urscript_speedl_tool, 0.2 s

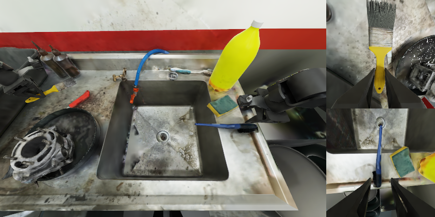R 301 356 181, -15 99 9, 3 -8 100, 46. L -513 374 288, 17 98 5, 72 -9 -68, 23. Base. Camera 768, 0 86 50, 100 0 0

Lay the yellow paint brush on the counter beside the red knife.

speedl(in_tool([0.000, 0.000, 0.000, 0.00, 0.00, 0.00]), a=5) # right
rq_move(138) # right
speedl(in_tool([0.078, -0.143, 0.178, 0.00, 0.15, -0.70]), a=5) # left
rq_move(255) # left
set_base([0.000, 0.000, 0.00])
